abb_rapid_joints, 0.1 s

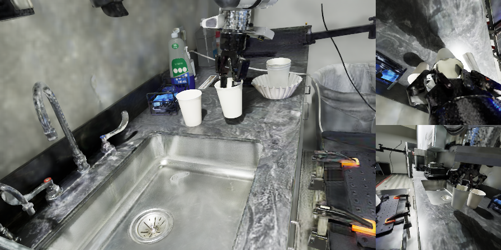R joints -8 2 -19 -137 18 141 -91, 467 -199 131, 13 15 -98, -76 65 0, 56. Camera 267 525 418, 40 -79 -47, -92 -37 -16
MoveAbsJ [-7.8,2.3,-18.9,-136.7,18.2,140.7,-91.0], vmax, fine, tool0;
g_MoveTo 55.7;

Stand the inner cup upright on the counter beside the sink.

MoveAbsJ [-9.9,1.4,-20.8,-140.3,20.3,142.2,-97.7], vmax, fine, tool0;
g_MoveTo 56.7;
